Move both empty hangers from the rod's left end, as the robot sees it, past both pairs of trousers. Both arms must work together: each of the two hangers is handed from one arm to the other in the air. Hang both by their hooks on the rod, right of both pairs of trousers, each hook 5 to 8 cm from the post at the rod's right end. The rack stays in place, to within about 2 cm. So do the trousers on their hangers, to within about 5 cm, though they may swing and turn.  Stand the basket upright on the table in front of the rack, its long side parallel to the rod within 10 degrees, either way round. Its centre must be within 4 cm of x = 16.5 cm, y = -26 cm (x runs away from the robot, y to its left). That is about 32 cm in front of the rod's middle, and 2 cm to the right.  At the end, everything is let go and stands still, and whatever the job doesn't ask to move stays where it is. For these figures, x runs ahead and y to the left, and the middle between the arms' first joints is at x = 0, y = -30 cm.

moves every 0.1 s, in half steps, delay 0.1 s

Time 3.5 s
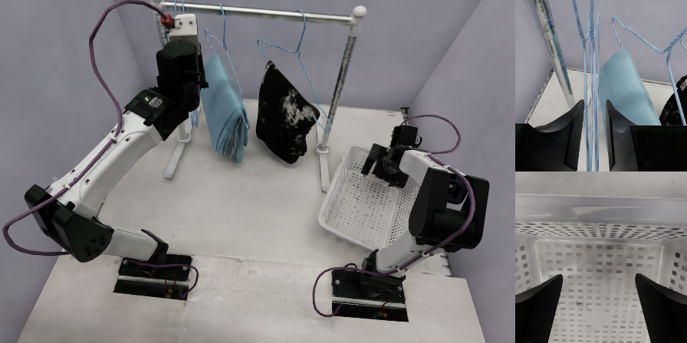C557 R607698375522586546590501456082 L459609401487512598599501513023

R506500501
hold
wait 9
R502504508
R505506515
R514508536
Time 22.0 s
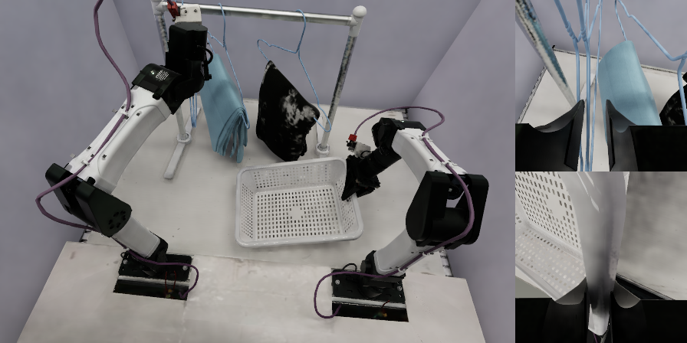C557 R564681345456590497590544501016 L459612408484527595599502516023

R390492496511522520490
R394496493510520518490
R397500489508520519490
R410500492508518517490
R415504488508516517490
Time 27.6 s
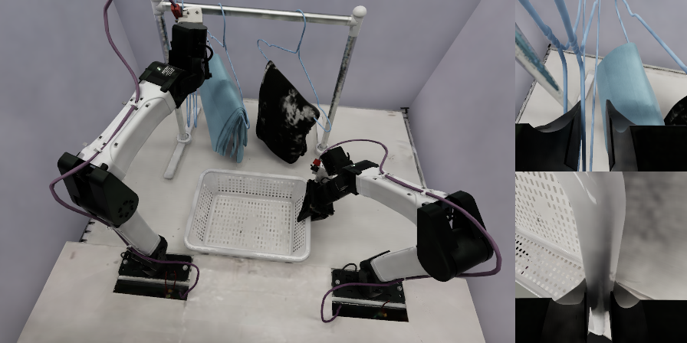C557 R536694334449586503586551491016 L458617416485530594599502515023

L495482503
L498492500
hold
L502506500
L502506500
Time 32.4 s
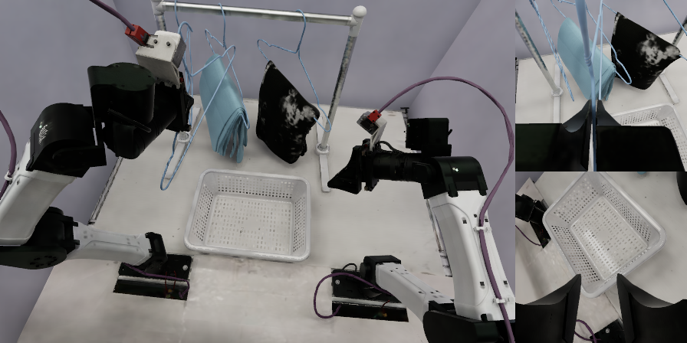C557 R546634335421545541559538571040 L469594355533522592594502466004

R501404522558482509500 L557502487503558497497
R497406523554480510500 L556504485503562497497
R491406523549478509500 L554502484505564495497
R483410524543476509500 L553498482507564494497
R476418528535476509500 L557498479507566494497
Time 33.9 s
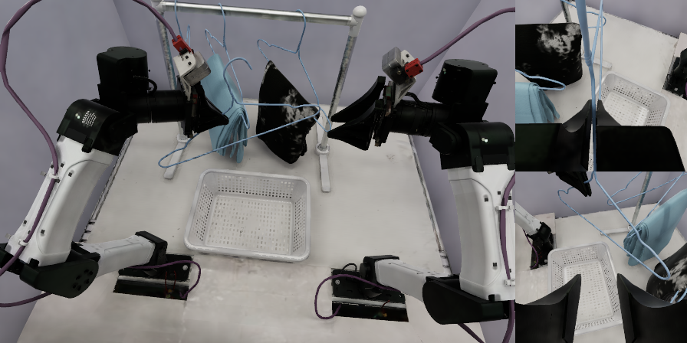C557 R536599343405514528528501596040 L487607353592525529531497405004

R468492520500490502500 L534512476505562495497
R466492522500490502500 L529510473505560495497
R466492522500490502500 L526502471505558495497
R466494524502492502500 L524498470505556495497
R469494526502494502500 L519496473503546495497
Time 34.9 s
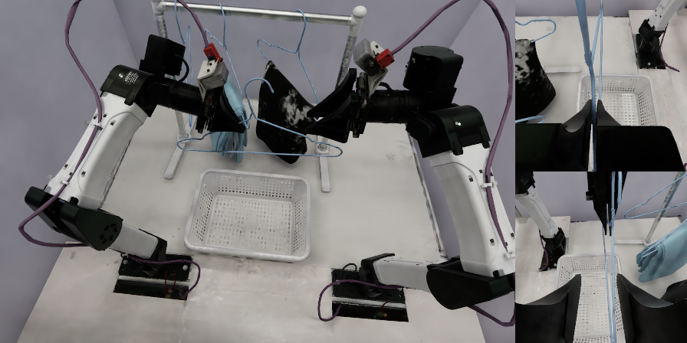C557 R524597343402513514515500599040 L495613353596526490490499401004

R469548536498506492500 L502484481497510495497
R473550535498506492500 L504486481497510495497
R478540530501506496500 L503486485497508495497
R480534527 L501492487497506497497
R483534524 L501496494
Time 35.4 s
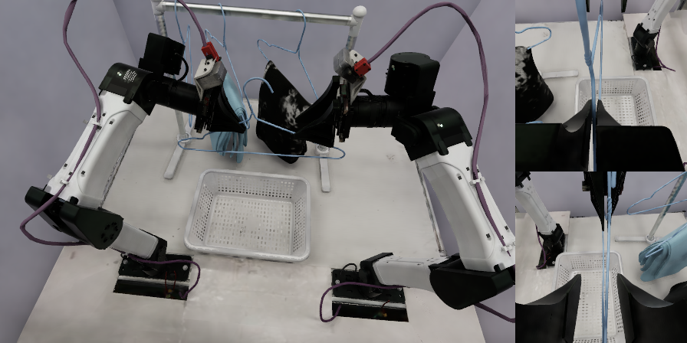C557 R519605345402517514515502599040 L495612351596524486486499401004

R486522520
R487516513504502499500
R490514509
R491514506502500500500
R492514508
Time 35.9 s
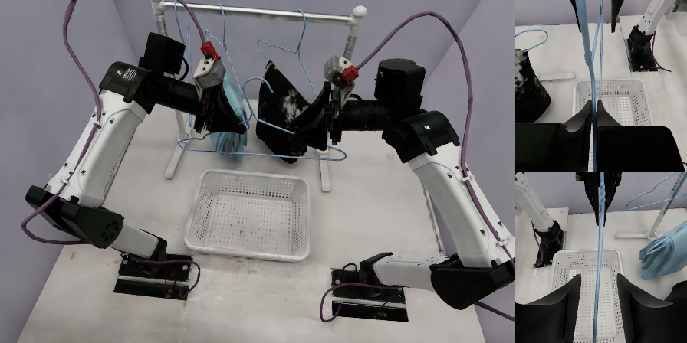C557 R518608346403518514515502599040 L495611351596523485485498401004

R494510508
R494506508
R494506508
R494506508
R494504508
R495504507
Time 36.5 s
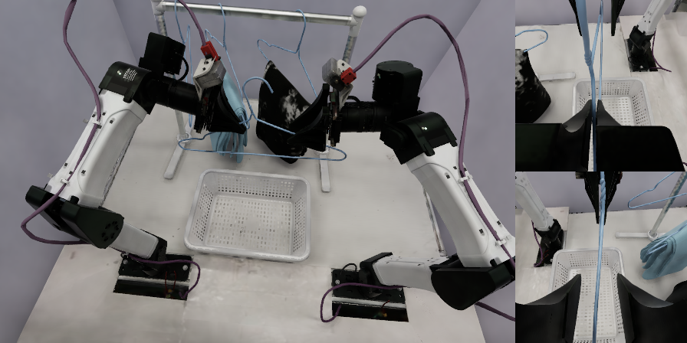C557 R517609346403518514514502599040 L495611351596523485485498401004

R497500507
R499500504
hold
hold
hold
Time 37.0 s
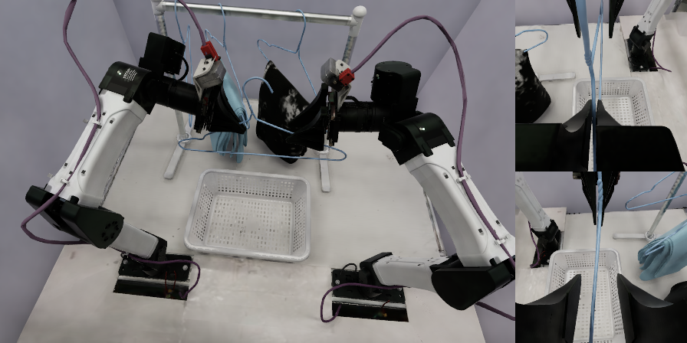C557 R517609347403518515515500599040 L495611351596523485485498401004

hold
R500506498498500500488
R501508496498500500488
R500510492498500500479
R502506489500500500487
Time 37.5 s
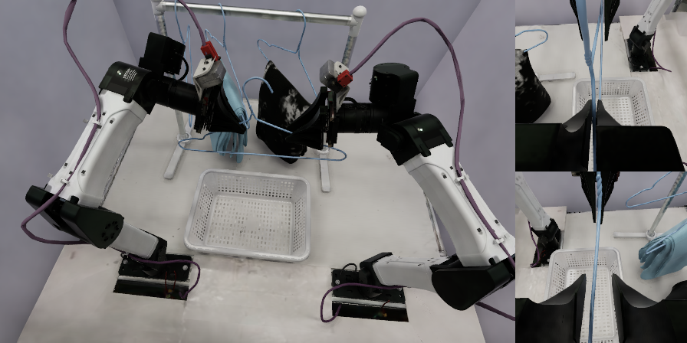C557 R517611347403519515515502599025 L495611351596523485485498401004

R502500489502500502476
R503496493502500502484
R502496498500500502492
R501494494
R501494494
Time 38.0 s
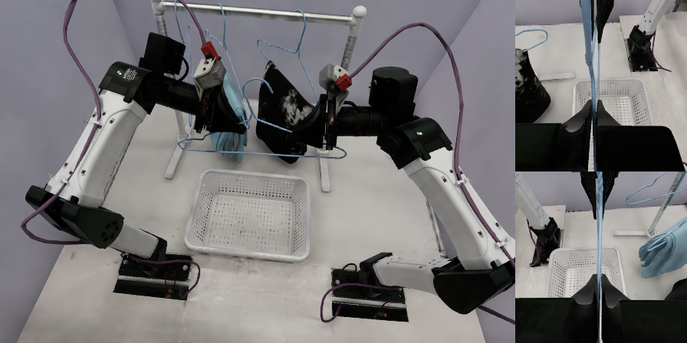C557 R517612347403519516516501599004 L495611351596523485485498401004

R501494494
R501494494 L500500500500498500531
R501494494 L500500500500498500531
R501494494 L500500500500498500527
R502496498
L497504497
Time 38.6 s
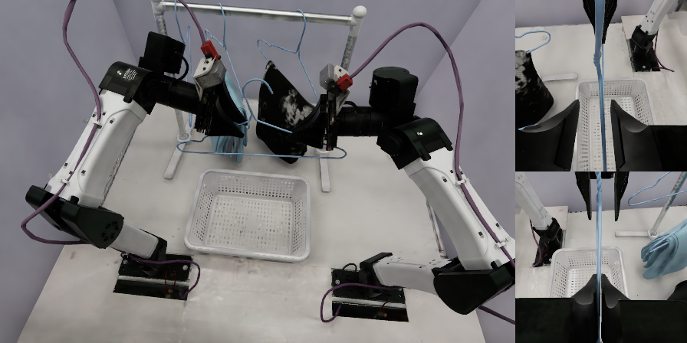C557 R517611346403518514515502599004 L495611352596523486485500401034

L497504495
L499502494
R505498503502506498498 L497492495498498498506
R509498504502508498498 L495480495499498496506
R523496501501516496498 L493460497501494494515
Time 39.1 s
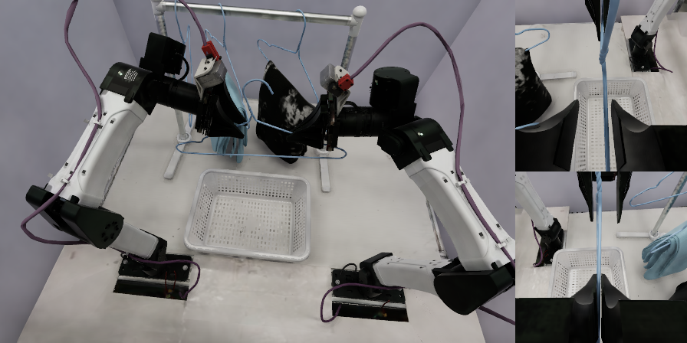C557 R517611345403518514515502599004 L495611351596523486486498401039

R533496503499524496498 L490442500500488492512
R549502497498530492498 L483434506502478489513
R559510497495536487498 L473432514506468490505
R571524496490540482498 L462442523506456492500
R576536493486542476498 L460460532505450495500
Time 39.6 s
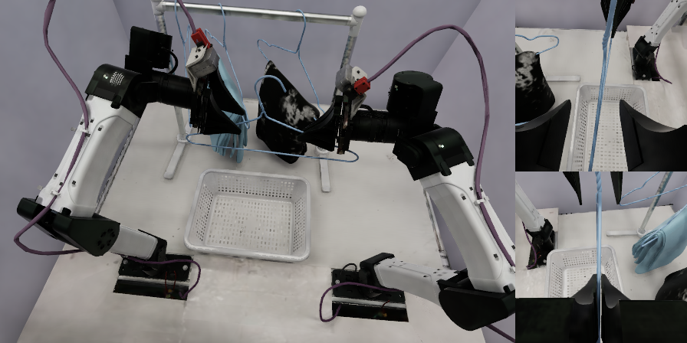C557 R524608342406518527527498596004 L492602351598519498498499400054

R586544489485544469498 L458478542500444498500
R590548482484544465498 L459484552498442500500
R595548474483544461498 L458486559500440500500
R598554470482544457498 L456488561500440500500
R575546479484534465498 L466494549502454500500
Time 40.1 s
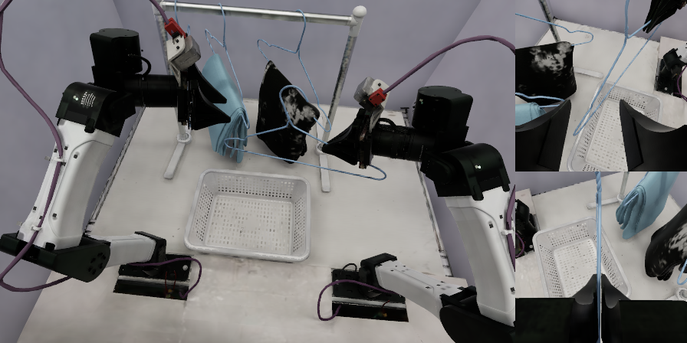C557 R539613338419535547550500587004 L485600356594519528529498404054

R578548480482534465498 L463494554503454497496
R584550481480536466498 L460496558503450497500
R595548485480542466498 L453496564503444497493
R599542484482544467498 L450490567506440499495
R597530492486546474498 L446488568508438498493
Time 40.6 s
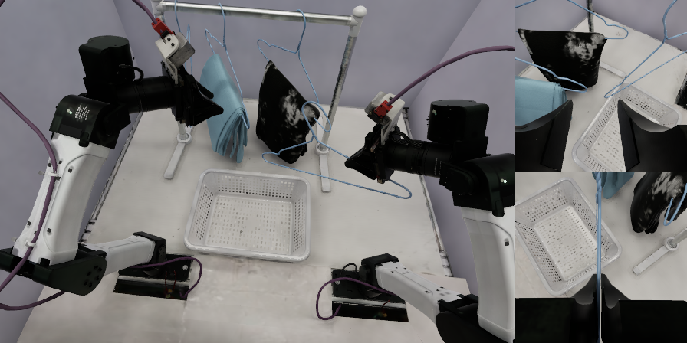C557 R552620334437552558567499574004 L478601363583520552554497416047

R595522501487548478498 L446490568510438498500
R591514514490548484498 L444492568510436498494
R587506523493548487498 L445488566510438498500
R584502534495546489498 L445484566510436498494
R577500542498544490498 L442484569510436498500
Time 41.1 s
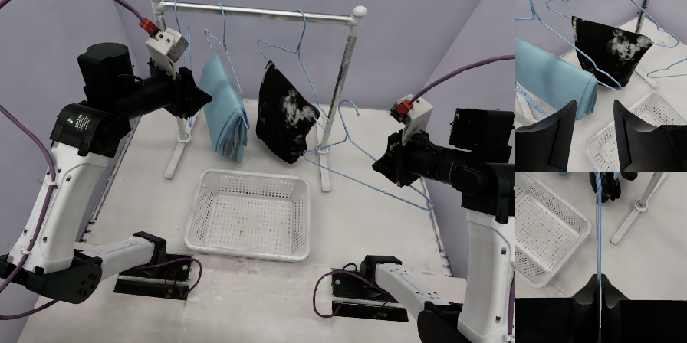C557 R568622337461558572587496550004 L470602372561520577578499438040

R568498548496538493498 L443492573510436498494
R561496554499536494498 L444498578512434497500
R551494560496530493498 L447504584512434497494
R543496562496524493498 L451506589512434497500
R529496565494516493498 L447504592512434497494
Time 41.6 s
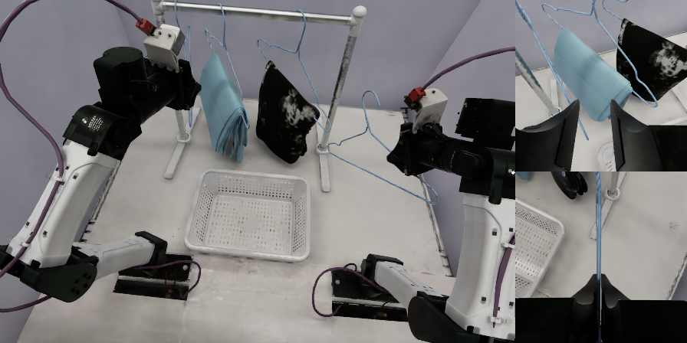C557 R577623344477562575594496533004 L463605382532519593594501467032

R521498565494510493498 L447502590512434497500
R507494566496502493498 L447498584514436497494
R497492568496496493498 L450498577514436497500
R488484573501494494498 L457496563514448497500
R482478576505494497498 L464494549512456497500
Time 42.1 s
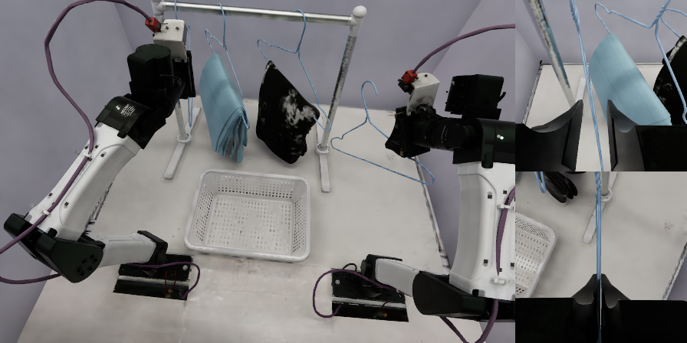C557 R577623355477566571594496534004 L456609396500517599600503500026

R475470580512494499498 L474488530510470498500
R471462580517494502498 L482484519510480498500
R479466562516496500498 L491484512508488498500
R481462560517498502498 L494484512508492498500
R483464553517500502498 L496486511506494499500
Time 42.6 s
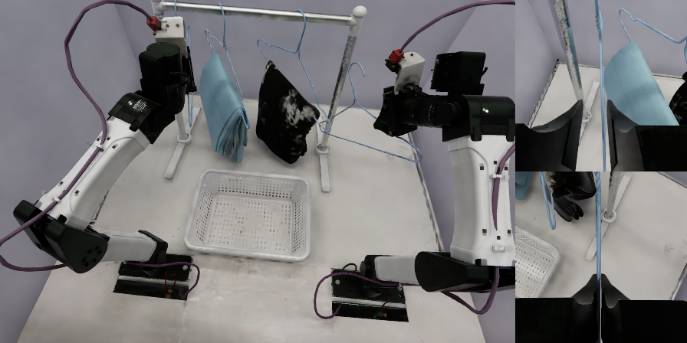C557 R572619365472562574592496539004 L453609398489515598599503510026

R481462553517498504498 L498488511506494499500
R484470547515500503498 L500490508506496499500
R487474542513500503498 L499490506
R486474538513500503498 L500490502
R488474536513500501498 L500494500
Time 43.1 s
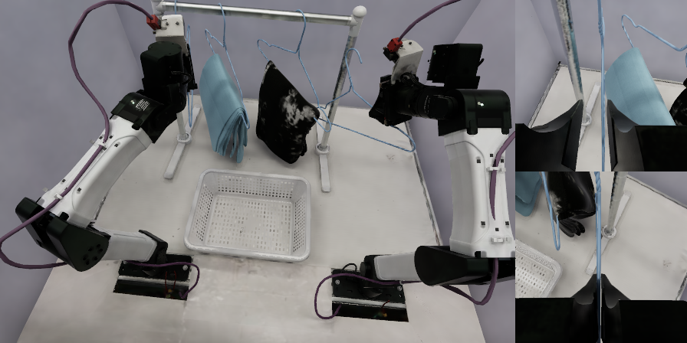C557 R569615371470556577592496539004 L452608400487512598599501513026

R487476534511498502498
R487478534511498502498
R491480531509500502498
R488482529509500502498
R488482527508498500498
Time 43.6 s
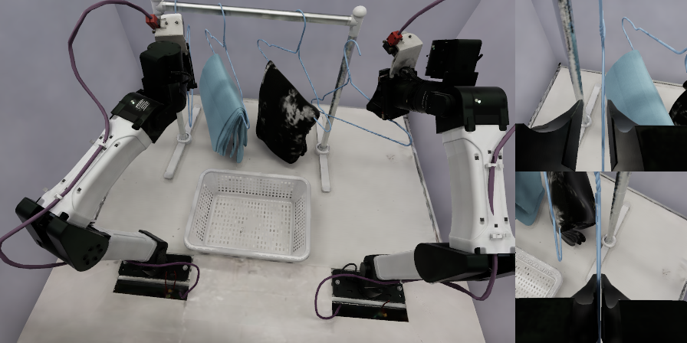C557 R568613373468553579592496540004 L452608400487512598599501513026

R490484527508498500498
R493486524506500501498
R497490521
R496490517
R496492517
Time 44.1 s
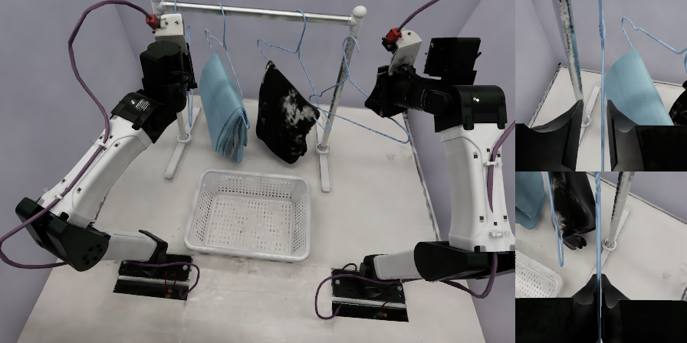C557 R567612375468551580592496540004 L452608400487512598599501513026

R496492517
R497492515
R498494511
R501496506
hold
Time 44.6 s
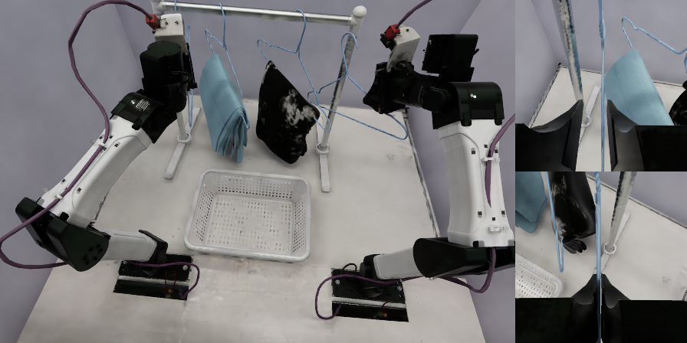C557 R566611377467550580591495541004 L452608400487512598599501513026

hold
hold
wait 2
R499510506497500497498
R497518515495502495498
R484530538490502494498
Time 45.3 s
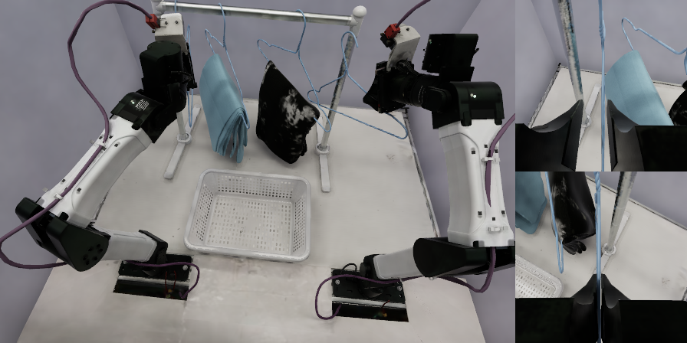C557 R566611377467550580591495540004 L452608400487512598599501513026

R474540557488502492498
R466536575493502495498
R465528582500504498498
R470514575504504501498
R468490577513504505498
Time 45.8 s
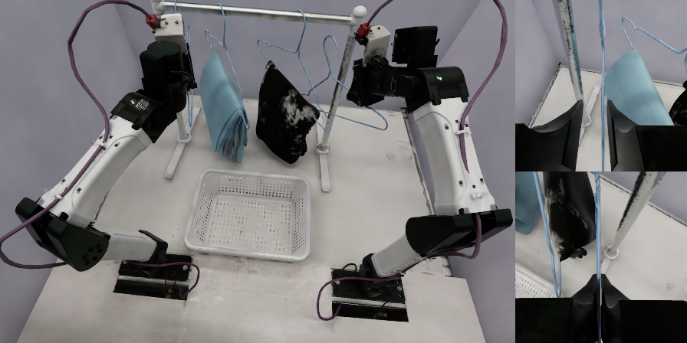C557 R558620390468556576591495542004 L452608400487512598599501513026

R465476580518502508498
R464472578520502508498
R463462580523502511498
R462452578525502513498
R470430564530502514498
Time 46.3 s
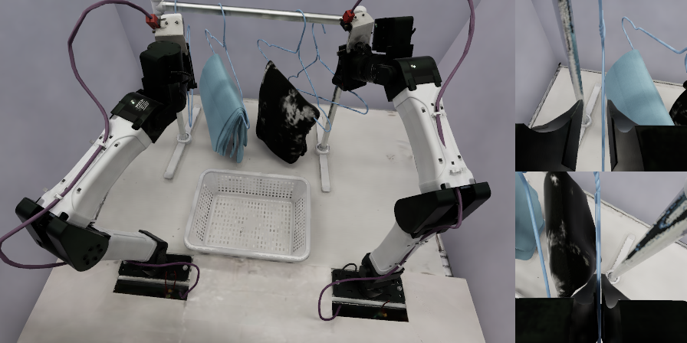C557 R551616405466547582591495541004 L452608400487512598599502513026

R476414548532502515498
R487406523532500515498
R494404510534500515498
R499422496532500513498
R505436485530500514498
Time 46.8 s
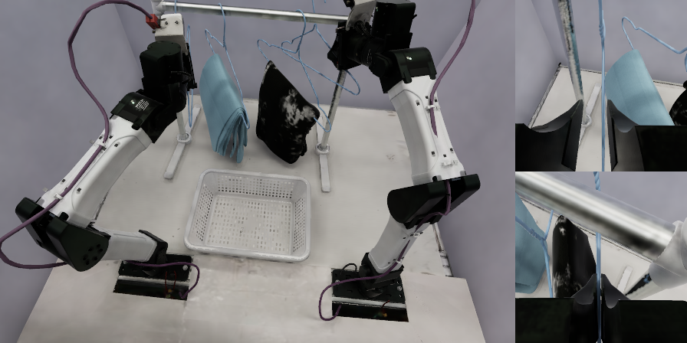C557 R548603412464529589592495539004 L452608400487512598599502513026

R509456467525500513498
R515462456525500511498
R519470450525500509498
R522482452522500507498
R521498456520498506498
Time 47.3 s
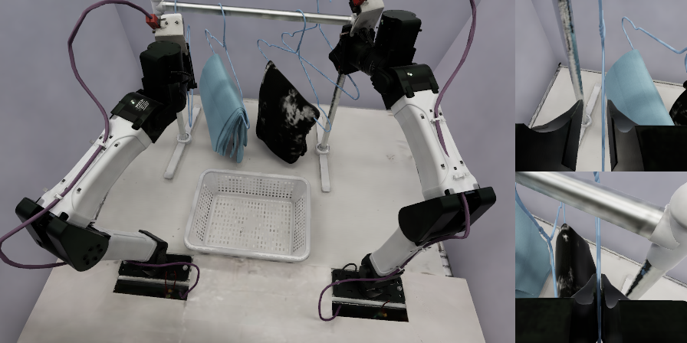C557 R549603406463520591592496539004 L452608400487512598599502513026

R518510461515498505498
R520518469513498503498
R519518475511500504498
R518508480511500504498
R515506484509500502498
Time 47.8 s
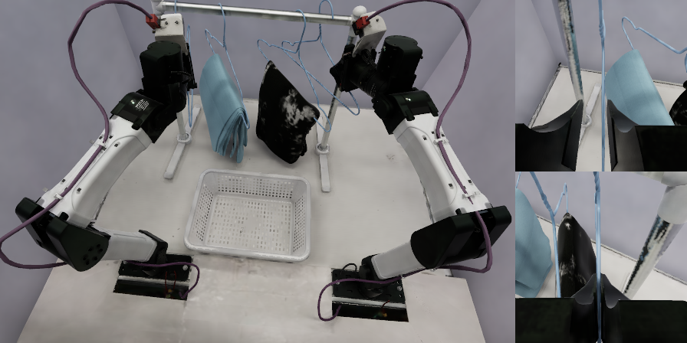C557 R550611402462517591592496540004 L452608400487512598599502513026

R513502487509500502498
R514504489507502503498
R513506487507502503498
R514502489
R513500487504500501498
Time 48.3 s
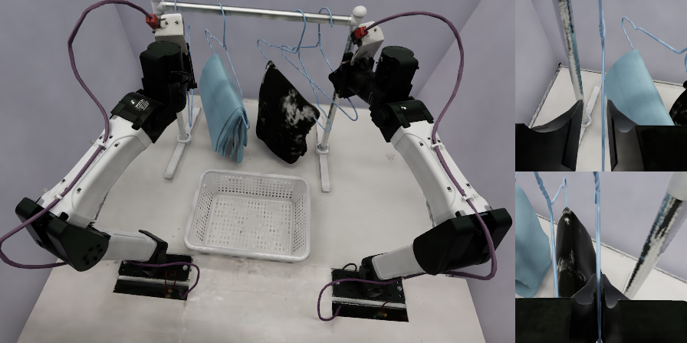C557 R550615402461516591592496540004 L452608400487512598599502513026

R513498487
R513502487
R513504487
R513500487
R513498487
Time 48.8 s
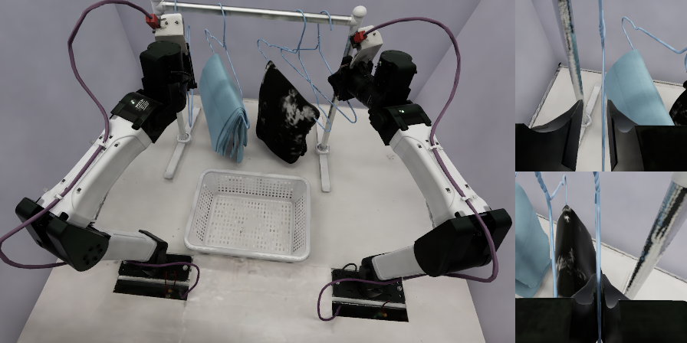C557 R550616402461515591592496540004 L452608400487512598599502513026

R513498487
R513498487
R512496489
R506496492
hold
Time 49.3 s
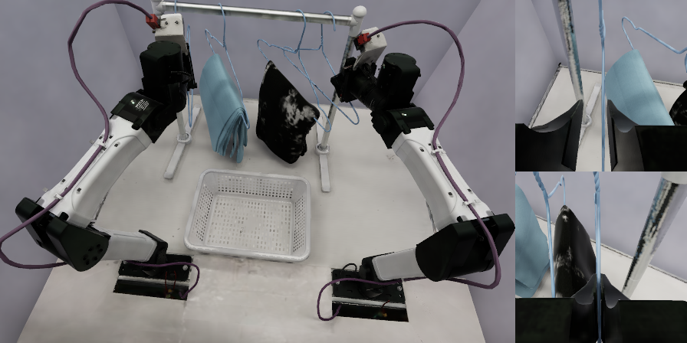C557 R552615400462513591592496539004 L452608400487512598599502513026

R498504500
R500506502
R500506502
R500506502
R500506502
R500504500
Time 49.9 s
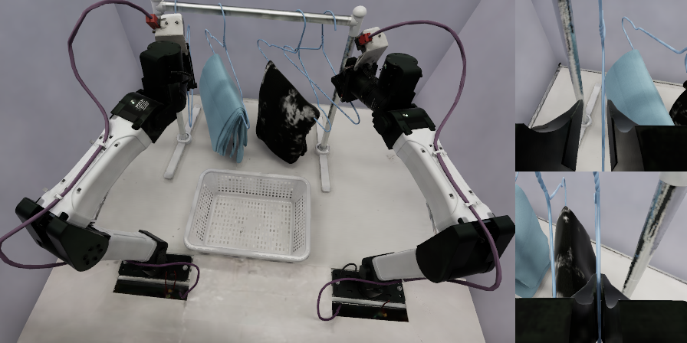C557 R552615400461513591592496539004 L452608400487512598599502513026

R500506500
R500504500
R500504500
R500494500
R498482500
R494478501
R488476503
R487486505
R485500507
R487506507
R488512509
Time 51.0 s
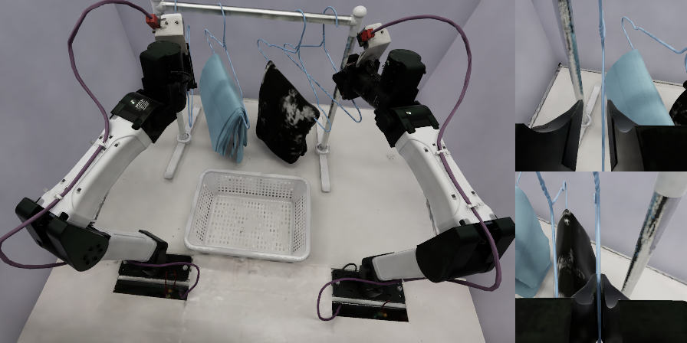C557 R552612399462513591592496539004 L452608400487512598599502513026

R488518509
R488522509
R490518509
R489506507
R489506505
R489504505
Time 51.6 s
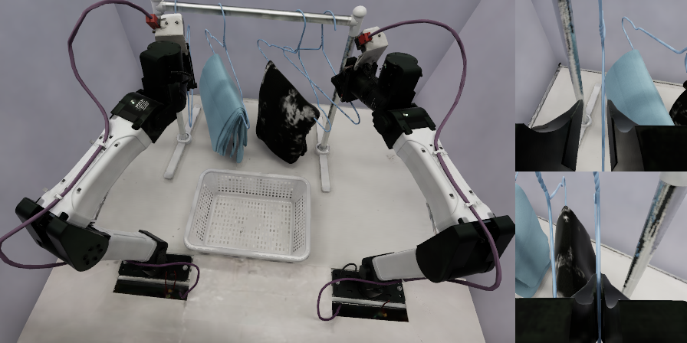C557 R552615400462513591592496539004 L452608400487512598599502513026

R491504504
R491504504
R491504504
R493504504
R495504503
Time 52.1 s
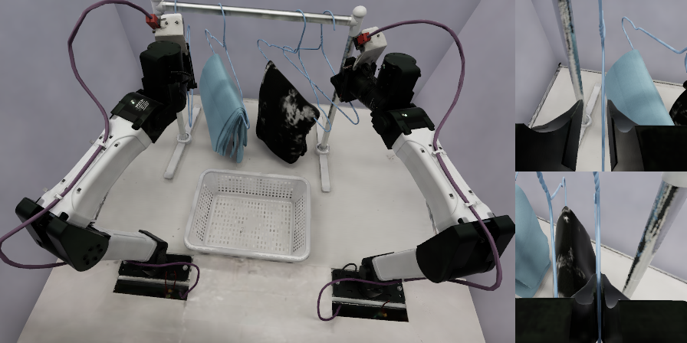C557 R551615400462513592592496539004 L452608400487512598599502513026

R497504503
R497504503
R498504502
hold
hold
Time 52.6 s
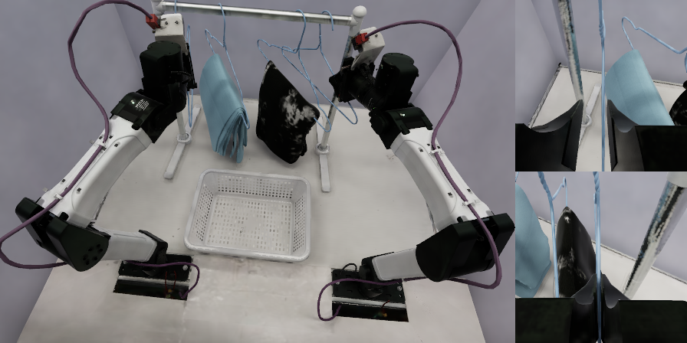C557 R550615400462513591592496539004 L452608400487512598599502513026

hold
hold
R500500500498500500514
R500502500498500500510
R502502500498500500509
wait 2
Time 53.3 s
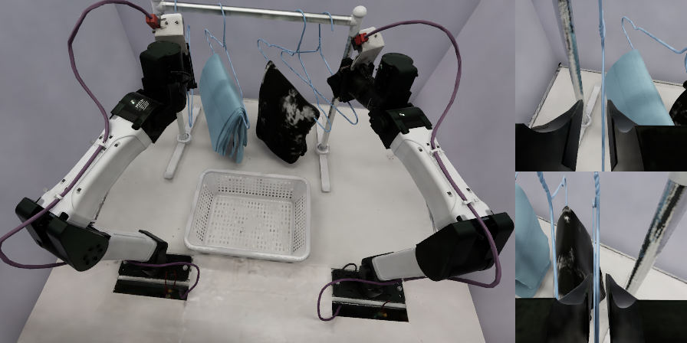C557 R550615400462513591592496539014 L452608400487512598599502513026

hold
R506494490 L503504512494500499500
R509488484 L505508521489500498500
R516476463 L507516539483498498500
R524460445 L512534555475498498500
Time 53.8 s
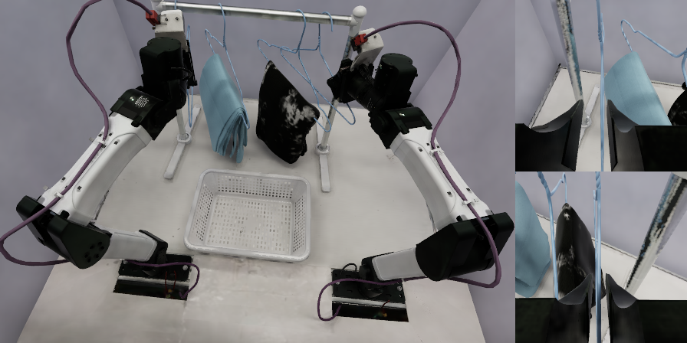C557 R550617400462516591592496539014 L454605401488512598599501512026

R530446425 L504544554475498498500
R532438417508502500500 L498544544479498497500
R536444422506502501500 L492538527485498497500
R530462436 L492522520489498496500
R524482460 L493512516493498495500
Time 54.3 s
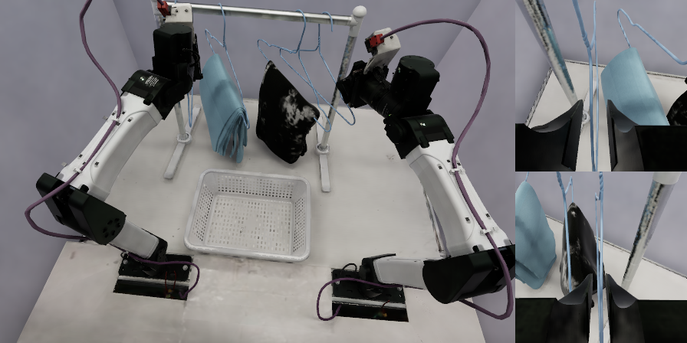C557 R554609388461514591592496540014 L455611409488523597599503512026

R520488469 L494514520493498495500
R516486472 L492520520493498495500
R517478467 L491522523493496497500
R519470465506502501500 L491522525493496497500
R519468465508502500500 L493518522493496497500
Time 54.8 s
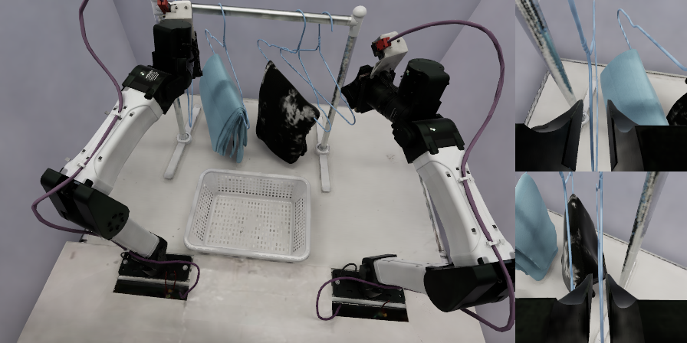C557 R556610384461517591592497540014 L455611412488525596599503511026

R516470472508502500500 L492514518495496497500
R514478480506502499500 L492514518495496495500
R511484487 L490516521495496495500
R510486490 L490516521495496495500
R510484490 L491518516495496497500
